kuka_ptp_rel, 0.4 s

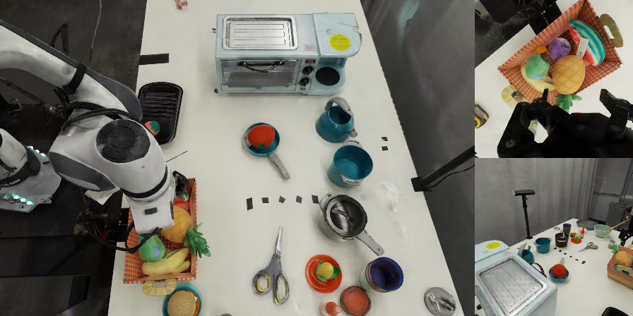R joints 0 -5 -22 -146 -3 142 16, 420 -161 192, 0 0 -100, 56 83 0, 88. Camera 567 -390 919, 2 45 -89, 100 -5 0

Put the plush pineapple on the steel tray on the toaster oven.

PTP_REL {A1 0.66, A2 4.15, A3 -0.48, A4 -1.00, A5 2.60, A6 4.98, A7 -1.18}
GRIP(87.8)
